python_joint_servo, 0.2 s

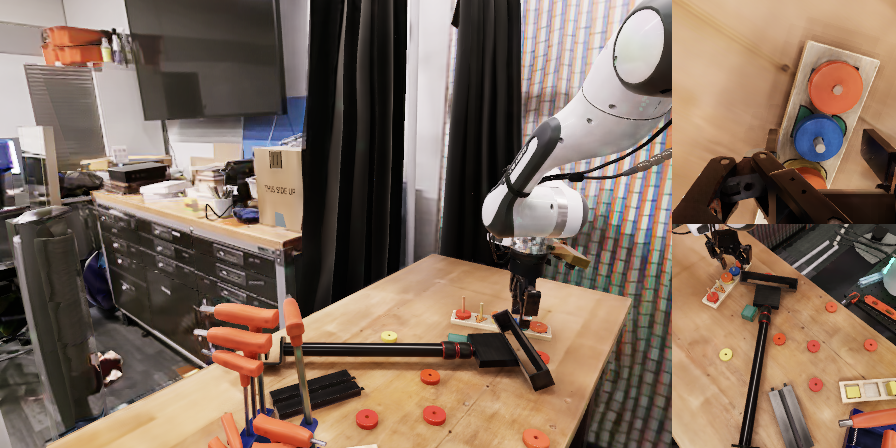R joints -34 25 -10 -118 9 142 -85, 431 -409 31, 0 0 -100, -58 82 0, 58. Camera 153 463 475, 68 -69 -25, -72 -70 -2
arm.servo_j([-0.593, 0.435, -0.173, -2.052, 0.158, 2.472, -1.488])
arm.gripper.move(0.058)

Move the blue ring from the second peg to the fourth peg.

arm.servo_j([-0.592, 0.444, -0.175, -2.051, 0.153, 2.480, -1.486])
